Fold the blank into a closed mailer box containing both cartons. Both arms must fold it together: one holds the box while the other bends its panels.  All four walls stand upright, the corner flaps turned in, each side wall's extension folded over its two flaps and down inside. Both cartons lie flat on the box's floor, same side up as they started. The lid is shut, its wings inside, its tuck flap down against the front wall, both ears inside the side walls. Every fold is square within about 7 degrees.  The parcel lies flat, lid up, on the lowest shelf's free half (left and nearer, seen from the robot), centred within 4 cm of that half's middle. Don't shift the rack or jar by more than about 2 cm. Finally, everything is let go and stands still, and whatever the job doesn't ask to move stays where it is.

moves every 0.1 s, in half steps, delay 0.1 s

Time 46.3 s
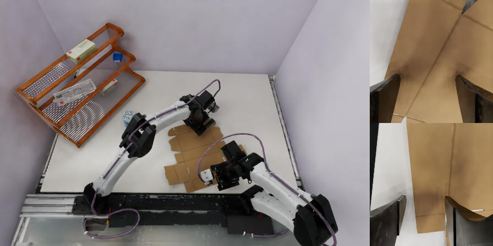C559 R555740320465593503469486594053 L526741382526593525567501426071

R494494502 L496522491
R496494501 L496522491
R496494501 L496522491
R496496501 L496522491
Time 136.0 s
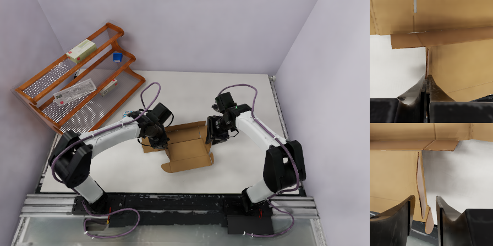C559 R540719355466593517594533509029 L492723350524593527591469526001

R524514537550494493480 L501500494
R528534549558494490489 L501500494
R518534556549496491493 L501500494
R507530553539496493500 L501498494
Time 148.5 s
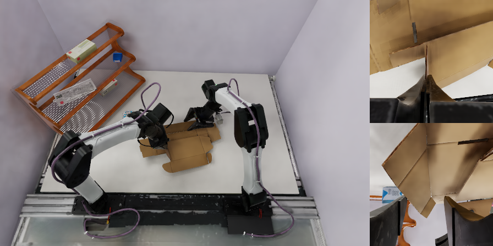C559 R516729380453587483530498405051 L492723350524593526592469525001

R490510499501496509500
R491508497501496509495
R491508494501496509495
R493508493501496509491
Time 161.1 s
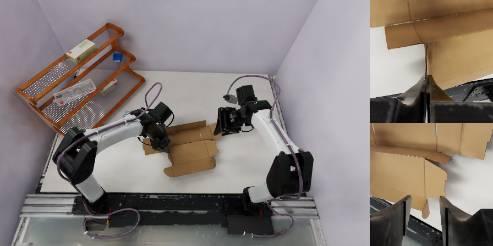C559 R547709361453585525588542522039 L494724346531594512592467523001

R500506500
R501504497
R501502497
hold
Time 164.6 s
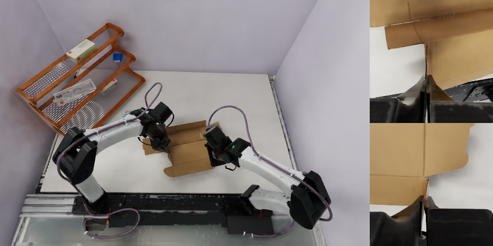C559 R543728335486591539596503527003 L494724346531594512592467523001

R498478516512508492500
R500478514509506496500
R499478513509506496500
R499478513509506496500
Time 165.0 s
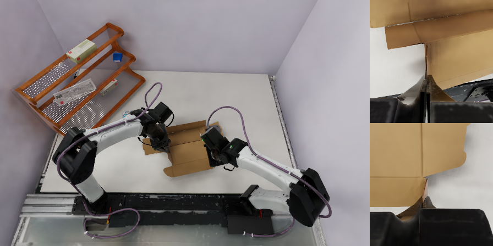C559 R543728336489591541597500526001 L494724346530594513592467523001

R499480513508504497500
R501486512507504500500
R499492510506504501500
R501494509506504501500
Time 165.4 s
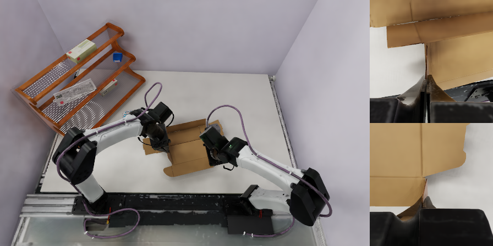C559 R542726336491590542597498526001 L494724346530594513592468523001

R500494507504504502500
R500496507 L499500496
R499496506 L499500496
R497496507 L499500496
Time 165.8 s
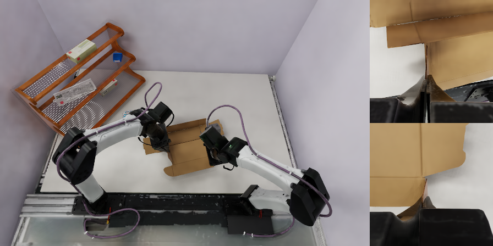C559 R543726337492590543597497525001 L494724346530594514592467523001

R496496505 L499500496
R496496505 L499500496
R496496505 L499500496
R496496505 L499500496
R495496503 L499500496
R495496503 L499500496
R495498503 L499500496
R498498504
R498498504
R497498502
R496498505494500499500
R496498505489500498500
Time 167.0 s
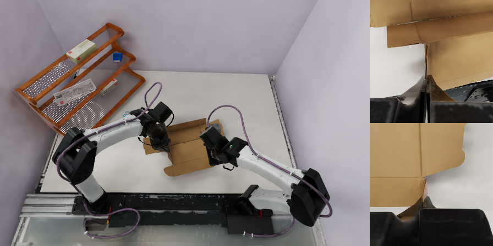C559 R543726337492590543597497524001 L494724346530594514592467523001

R496498505482500495500
R498504504478500496500
R498504501480500499500
R500504500487498502500 L503500498
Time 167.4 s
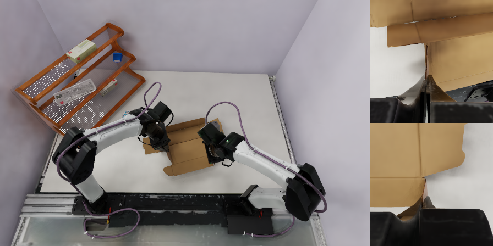C559 R542725337495592538597496524001 L494724347530594514592467524001

R500504500492498503500 L503500498
R500504500494498502500 L503500498
R500504500 L503500498
R500504500 L503500498
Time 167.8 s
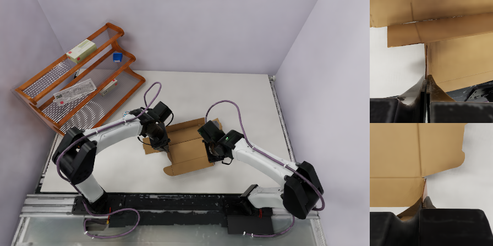C559 R542725338494593536597497524001 L494724347530594514592467524001

R500506500
R499506498
hold
hold
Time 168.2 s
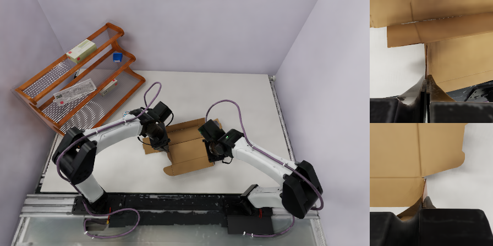C559 R542725338494594534597498524001 L494724347530594514592467524001

hold
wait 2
R500500500500498500515
R500500500500498500515
R499500498500498500513
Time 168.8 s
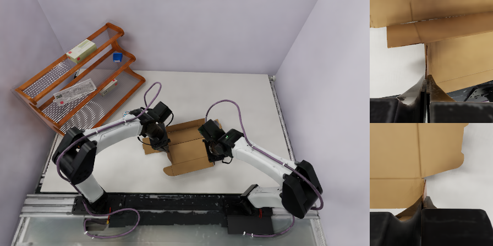C559 R542725338493594535597498524008 L494724345531594512592467523001

R507506488495498496500 L497502514506496501500
R512508482493498493500 L494502523508494502500
R512508482493498493500 L494502523509494503500
R512508482493498493500 L494502521509496503500
R512508482494498494515 L496502519508496502500
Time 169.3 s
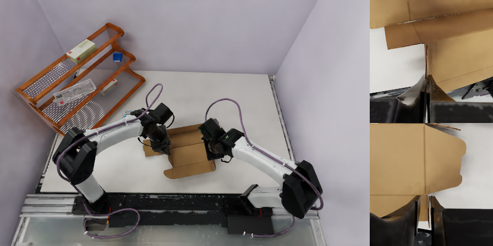C559 R541724340492593536597500523015 L495724343532594509592467523001

R510508486494498494515 L497502517506496501500
R508506490495500496511 L499500513
R504506492 L498500508
R502504496 L498500504
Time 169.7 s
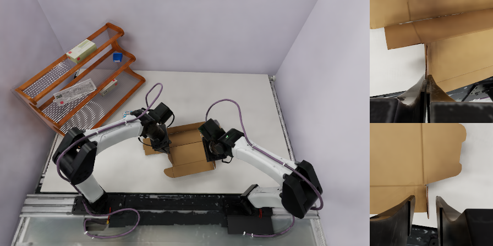C559 R542725338494594534597498523030 L495724345531594512592467522001

hold
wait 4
R502482492
R502462484
R504444478501500502507
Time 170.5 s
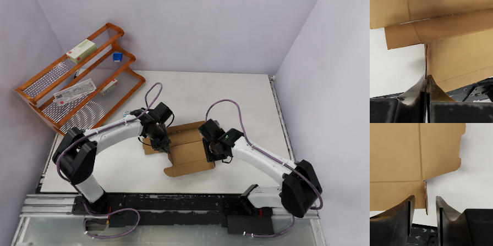C559 R543725337495594533597497523030 L495724345531594512592467523001

R500424478505500504507
R519434507506500506505
R541456533
R555478550
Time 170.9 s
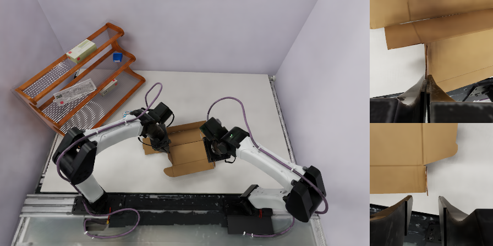C559 R544717336494594534597498524036 L495724345531594512592467523001

R540488553499498513500
R513492549498492530500
R489494545500490543500
R474496548501488552500
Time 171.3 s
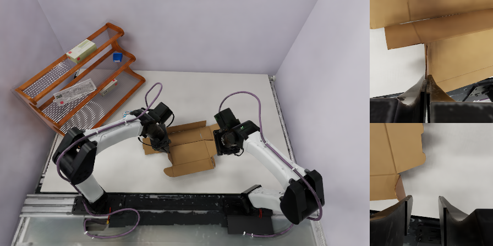C559 R553717342492595531598502518036 L495724345531594512592467523001

R467500544502488554500
R463506539500486555500
R465508538502488557506
R465504538503488558506
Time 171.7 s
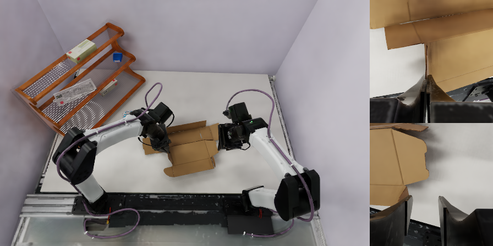C559 R552718348473592528596524516037 L495724345531594512592467523001

R464502540503490558505
R464498540505490559500
R464498540505490559500
R466496539506492560500
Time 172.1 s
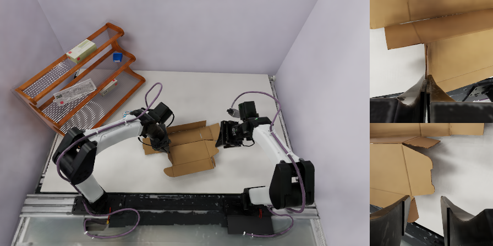C559 R551721352452584526588546513042 L495724345531594512592467523001

R471490532509490547500
R474484519510490534500
R477488513512490521500
R481500508513492516500
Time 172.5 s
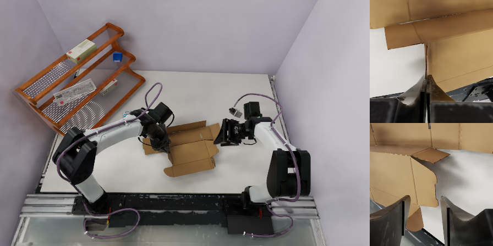C559 R549723356439575525579560512042 L495724345531594512592467523001

R486514507511494512500
R486522504508494512500
R486522507508494509500
R487520509509494511500
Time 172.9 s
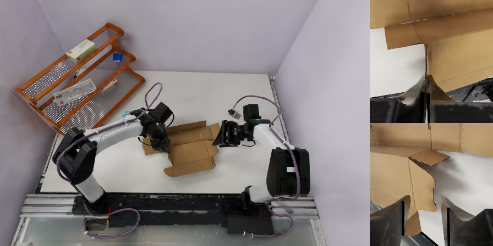C559 R548726356437574525578562513042 L495724345531594512592467523001

R476510507509494511500
R467500505509494511500
R456492503508496509500
R451488499508496509500
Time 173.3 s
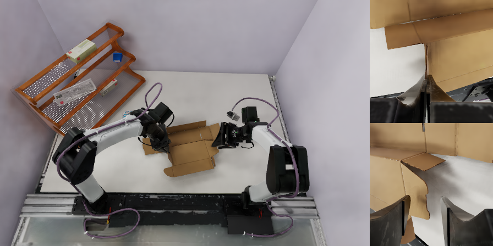C559 R547729356437573525577562514042 L494724345531594512592467523001

R461476499507498507500
R474462505507500507500
R479456509511502495500
R477454508515500483500
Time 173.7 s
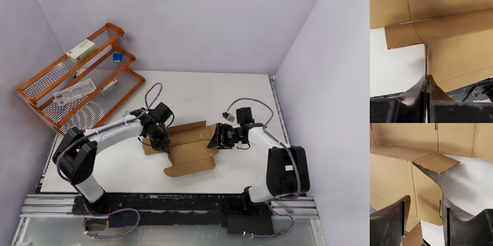C559 R543729354436573524577562515042 L494724345531594512592467523001

R473458506516498473500
R475460509518500469500
R485470510513504472500
R491478508514506467490
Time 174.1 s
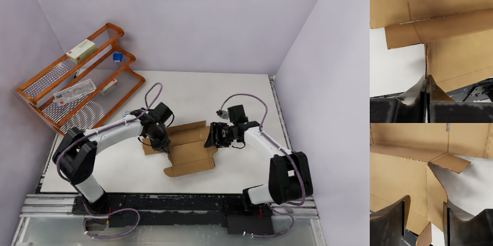C559 R539726353445580526584551521042 L494724345530595512592468523001

R492482510515506461490
R491482511518506455483
R493482514521506452489
R502484518518508459485
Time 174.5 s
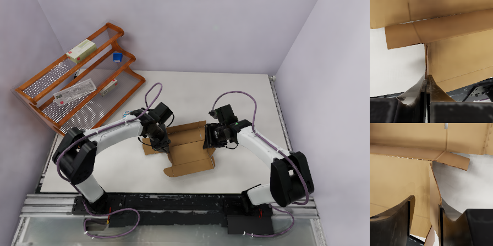C559 R536726352462588529592531525027 L494724345530595512592468523001

R509488518514508467492
R513490516509510475488
R507488514510508479493
R502484513509504482487
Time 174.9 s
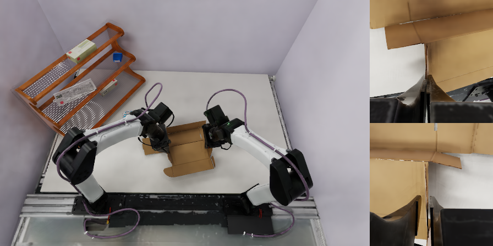C559 R537726353478591534596513525011 L494724345530595512592468523001

R499484513509504482492
R499484513508504487500
R503488512508504490500
R503486512507504496500
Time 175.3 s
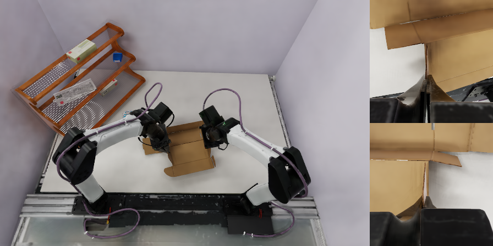C559 R537726353485592536597506525001 L495724345531594512591467524001

R503486512507504496500
R502486511505504497500
R502486511505504497500
R502488511505504497500
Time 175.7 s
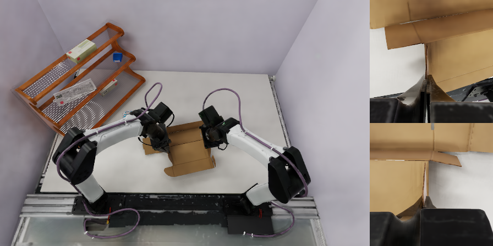C559 R537725353486592536597505525001 L495724346531594513591467524001

R502492511506504498500
R501496509
R501496509 L496502498
R500496507 L496502498
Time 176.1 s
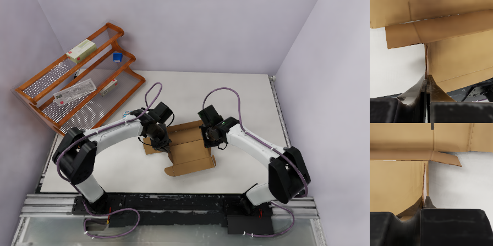C559 R537724353487592537597503524001 L495724346531594513591466523001

R500496507 L496502498
R499496506 L496502498
R499498506 L496502498
R499498506
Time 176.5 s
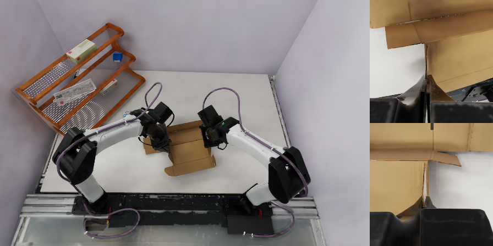C559 R537724354488592538597503524001 L495724346531594513591466523001

R499498506
R498498504
R498498504
hold
hold
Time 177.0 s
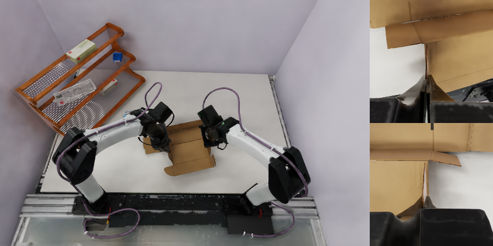C559 R537724354488592538597503524001 L495724346531594514591466523001

L499500496
L499500496
L499500496
L499500496
L499500496
L499500496
L499500496
R500498500500500500514 L499500496
R500500500500500500513 L499500496
R500500500500498500511
R496504491494496502500 L505498504
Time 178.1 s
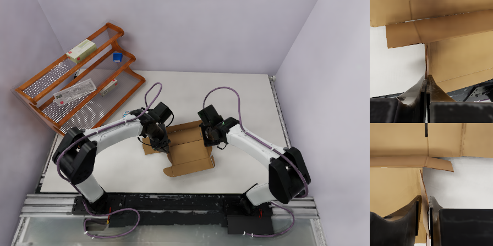C559 R538724356489590542597501523013 L494724345530595512592468523001

R494506484491496504500 L506498506
R496506483491496504500 L507498507
R496506483491496504513 L508498509
R497506485491496501513 L507498507
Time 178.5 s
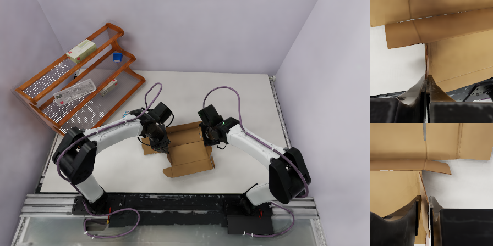C559 R537723356488590542597502523015 L494724345530595511592468523001

R501506487493498500510 L506500506
R503504491 L506500506
R504504495 L504500507
R503502498 L504500507
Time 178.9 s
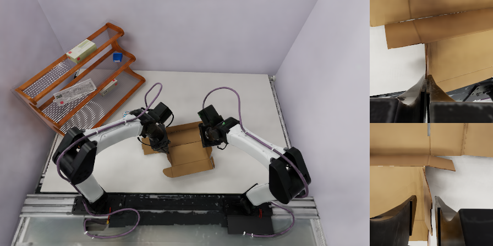C559 R537724354487591539597504524026 L494724345530595511592468523001

R506486494 L504500507
R506468487 L504500507
R508450480 L504500507
R507434481 L504500507
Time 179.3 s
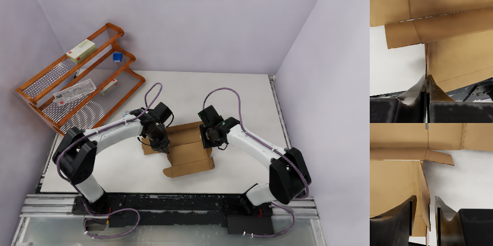C559 R538723352488592537597503524026 L494724345530595511592468523001

R504430481 L503498505
R504434478 L502498503
R504458481
R501474487
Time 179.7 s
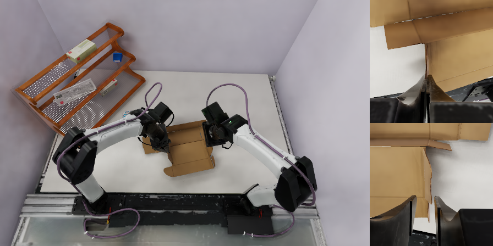C559 R539714350487591539597504524026 L494724346531594512592467523001

R502488499494516502500
R502492511489532505500
R502492521485546510500
R504500524481552510500
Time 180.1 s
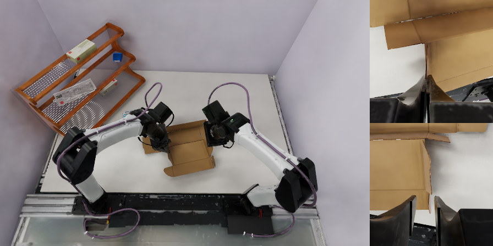C559 R540712349489592536598504519026 L494724346531594512592467523001

R507504522477556513500
R505502518477556513500
R502500518477558513500
R502500518477558513500
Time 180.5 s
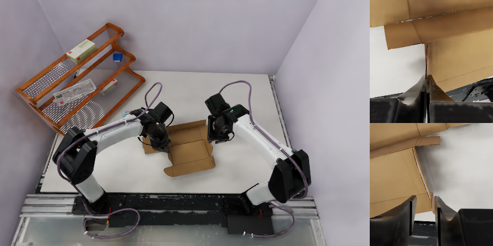C559 R542712353493595529599509494026 L494724346531594512592467523001

R502500518477558513500
R505502518477558513500
R504502517476558511505
R504502517474558512505
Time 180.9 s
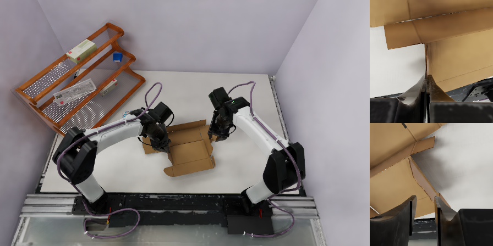C559 R543712356494598521594513468027 L494724346531594512592467523001

R504502517474558512500
R506502516474558512500
R504502514474558512500
R503502515473558510500
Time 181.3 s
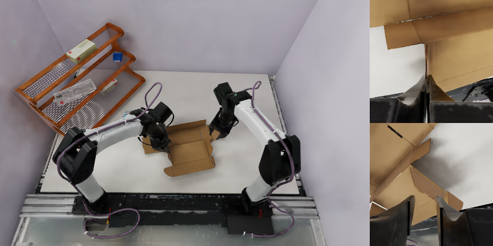C559 R545712360493599512582513444030 L494724346531594512592467523001

R503502515473558510500
R504502517473558510500
R504502514473558510500
R504502514473560510500
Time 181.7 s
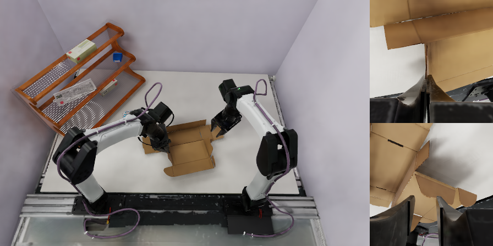C559 R546713363490599504564509424030 L494724346531594512592467523001

R501506512472560512500
R499512510472558512500
R494524506477544508500
R491532504483530504500
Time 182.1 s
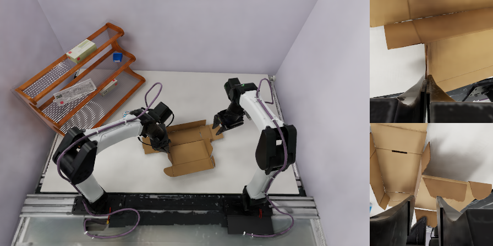C559 R547714365485599497542504409030 L494724346531594512592467523001

R490530499489518502500
R491534497493510500500
R491538494493508500500
R489538495493506500500
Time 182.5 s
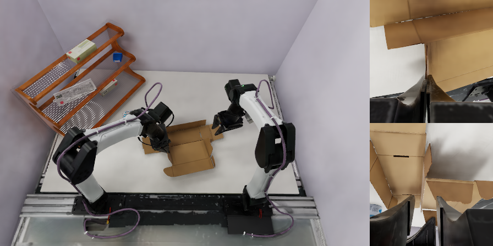C559 R547716366483598495535501406030 L494724345531594512592467523001

R489536495494506499500
R489536495494504499500
R491538494494504499500
R491534494494504499500
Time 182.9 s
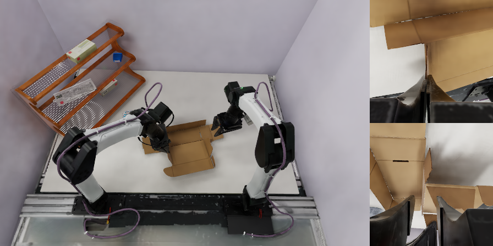C559 R547719366483598495534501406030 L494724345531594512592467523001

R491528494494504499500
R491522494493504500500
R491518494493504500500
R492518491492504498500
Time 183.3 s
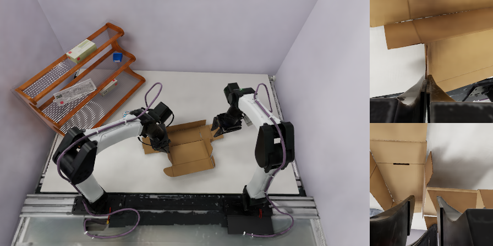C559 R547721366483598496533502406030 L494724345531594512592467523001

R492516491494502499500
R493510493
R498504497
hold
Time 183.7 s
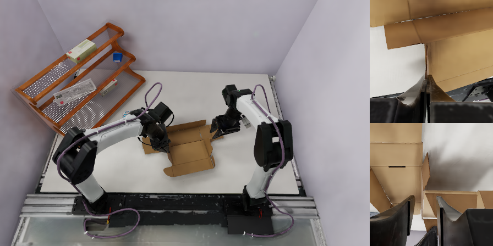C559 R546723365483598493532499405030 L494724345531594512592467523001

hold
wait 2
R495514496500502500500
R491528494500504500500
R489540495
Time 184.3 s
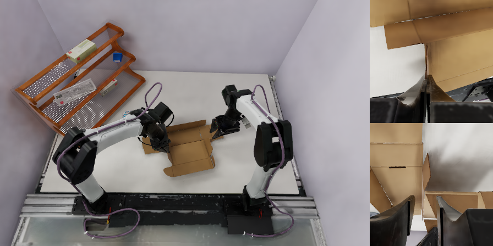C559 R546724365483598493532498405030 L494724345531594512592467523001

R489542502
R492544510
R496548512
R494534513503498501491
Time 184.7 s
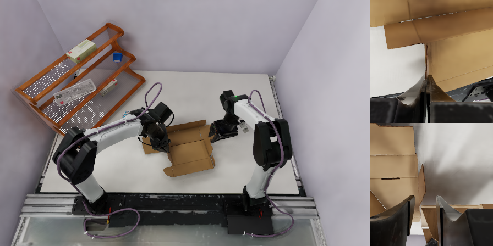C559 R545731363484598492530497405030 L494724345531594512592467523001

R496518515503496501491
R494504516503494501483
R494496516503492501489
R493492519506490501481
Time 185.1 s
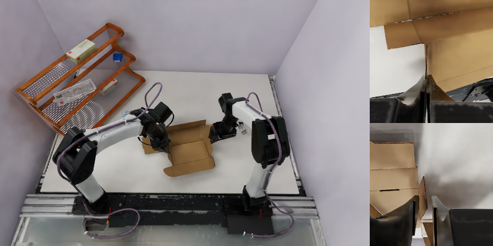C559 R545735364484598491530496405016 L494724345531594512592467523001

R492488520506488501488
R492488520506474501494
R493492514501460502500
R491490516501448502500
